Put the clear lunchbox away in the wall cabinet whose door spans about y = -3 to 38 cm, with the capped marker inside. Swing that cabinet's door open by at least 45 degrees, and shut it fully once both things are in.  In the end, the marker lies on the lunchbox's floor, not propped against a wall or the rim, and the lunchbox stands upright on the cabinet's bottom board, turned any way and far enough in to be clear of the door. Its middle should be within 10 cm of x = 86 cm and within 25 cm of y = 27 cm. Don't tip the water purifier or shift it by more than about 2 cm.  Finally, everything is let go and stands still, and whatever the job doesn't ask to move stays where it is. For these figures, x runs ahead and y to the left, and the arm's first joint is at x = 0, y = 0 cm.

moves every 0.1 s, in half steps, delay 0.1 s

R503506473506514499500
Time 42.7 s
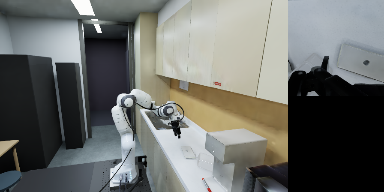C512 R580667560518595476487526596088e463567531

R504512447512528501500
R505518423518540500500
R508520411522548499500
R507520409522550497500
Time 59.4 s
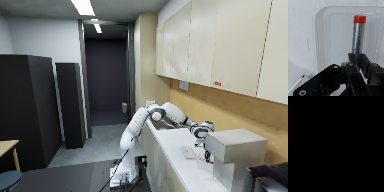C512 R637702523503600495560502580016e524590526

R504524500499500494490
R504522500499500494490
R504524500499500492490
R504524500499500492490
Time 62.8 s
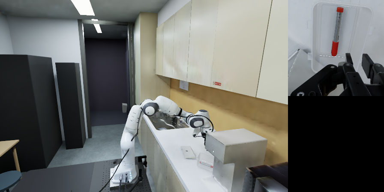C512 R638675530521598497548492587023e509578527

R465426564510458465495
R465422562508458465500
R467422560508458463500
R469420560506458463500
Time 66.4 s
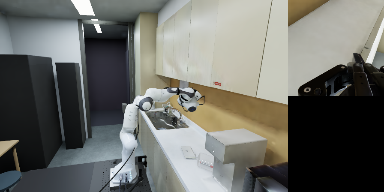C512 R629556631526459588404495526000e498574537

R532464518514496484500
R523472503511498487500
R516474500509500489500
R514476498509500489500
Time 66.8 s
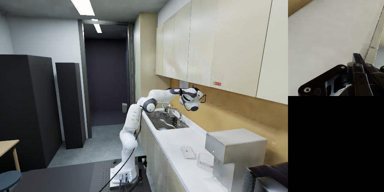C512 R632552635522454586403497523000e505578541

R512482499507500491500
R510490499505500493500
R508496499
hold
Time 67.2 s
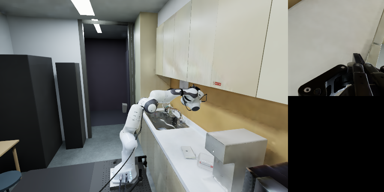C512 R634550635520451585403500523000e507579541

hold
R496498500
R494498501
R496500498
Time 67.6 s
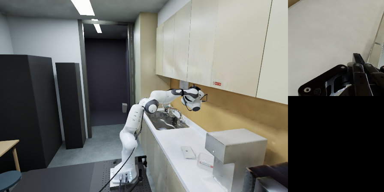C512 R634550635520450584403501523000e508580541

R496502498
R498502498
R498502498
R498496498
R496490498
R496488498
R498484498
R498480500
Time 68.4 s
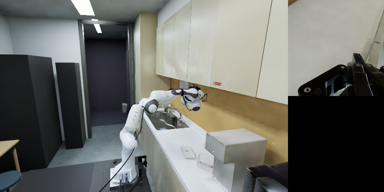C512 R634549635519450584403501523000e508580541

R500484500
R502482500
R504482500496500504500
R504484502497500506500
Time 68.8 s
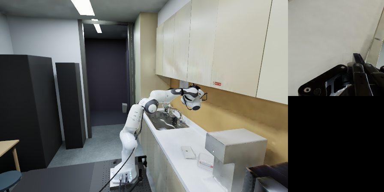C512 R633546635519449584403502523000e508580541

R506484501497500506500
R506484503495502507500
R506488503495502507500
R507486505495502507500
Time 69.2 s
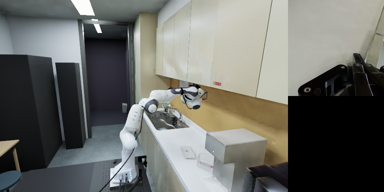C512 R633544634519448583403502523000e508580541

R505486505495500507500
R505486505495500507500
R505480505495500507500
R500500500500500500500
